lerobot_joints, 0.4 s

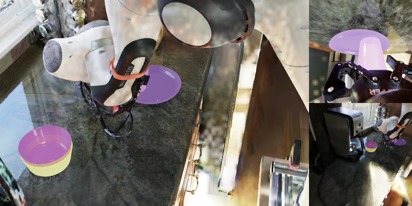R joints 14 34 -37 -114 -49 129 128, 498 -363 258, -28 -77 -58, 94 -34 1, 88. Camera 188 518 883, 22 -76 -62, -96 -28 0
{"j1.pos": 14.4, "j2.pos": 33.6, "j3.pos": -36.8, "j4.pos": -114.1, "j5.pos": -48.5, "j6.pos": 128.9, "j7.pos": 128.4, "grip.pos": 100}

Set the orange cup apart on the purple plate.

{"j1.pos": 7.6, "j2.pos": 19.5, "j3.pos": -33.4, "j4.pos": -117.7, "j5.pos": -37.0, "j6.pos": 133.1, "j7.pos": 106.9, "grip.pos": 100}
